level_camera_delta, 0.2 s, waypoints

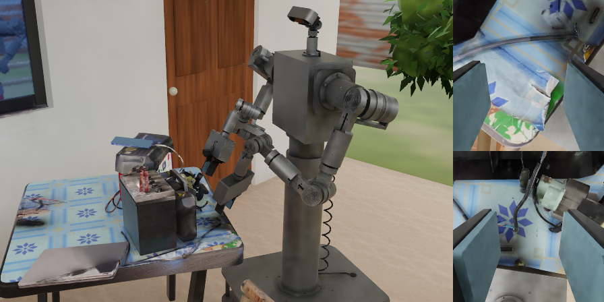R -73 759 1858, -42 88 -21, -38 3 92, 36. L -10 820 1664, -32 91 28, 61 -3 79, 44. Camera 956, 0 34 94, 100 0 0

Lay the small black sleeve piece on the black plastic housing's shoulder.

R548539487502500494500 L505473448496480496509
